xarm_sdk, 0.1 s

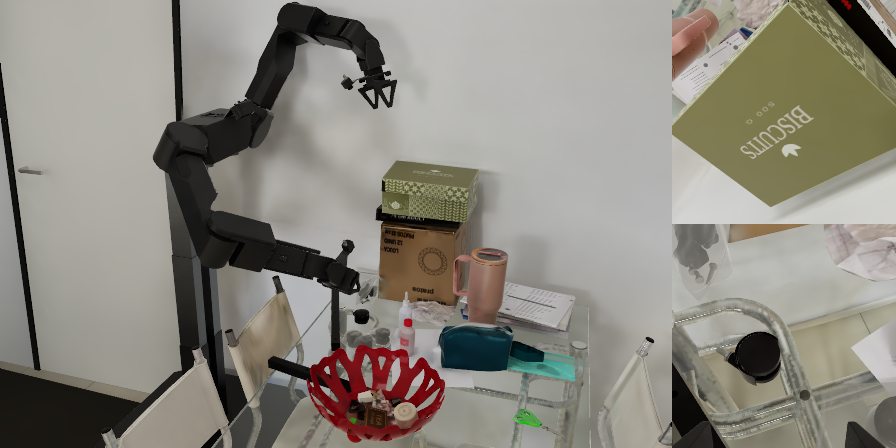R 455 -95 165, 23 74 -63, 95 -30 -1, 51. L 456 197 634, 29 -1 -96, -64 74 -20, 99. Camera 975 -1678 961, -31 89 -34, 94 33 0
right.set_servo_cartesian([455.4, -95.1, 165.1, -179.1, -50.7, 71.7])
right.set_gripper_position(437)
left.set_servo_cartesian([455.6, 197.2, 633.9, -167.9, 12.2, -136.6])
left.set_gripper_position(841)

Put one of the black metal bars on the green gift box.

right.set_servo_cartesian([434.8, -96.8, 147.2, -180.1, -42.9, 84.5])
right.set_gripper_position(479)
